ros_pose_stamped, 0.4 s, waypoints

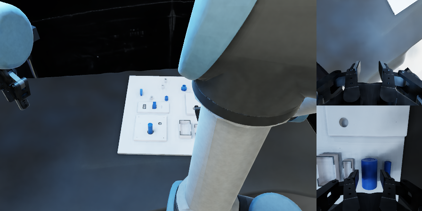R 380 -268 46, 1 0 -100, -18 -98 0, 41. L 328 247 311, 0 2 -100, -69 -72 -2, 36. Camera -124 0 723, 67 -11 -73, -16 -99 0
right_pose: {position: {x: 0.3800, y: -0.2684, z: 0.0459}, orientation: {x: 0.996, y: -0.090, z: 0.003, w: 0.000}}
right_gripper: {position: 0.0410}
left_pose: {position: {x: 0.3282, y: 0.2467, z: 0.3105}, orientation: {x: -0.928, y: 0.373, z: 0.002, w: 0.011}}
left_gripper: {position: 0.0359}

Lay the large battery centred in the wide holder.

right_pose: {position: {x: 0.3802, y: -0.2677, z: 0.0447}, orientation: {x: 0.996, y: -0.090, z: 0.002, w: 0.001}}
right_gripper: {position: 0.0412}
left_gripper: {position: 0.0357}
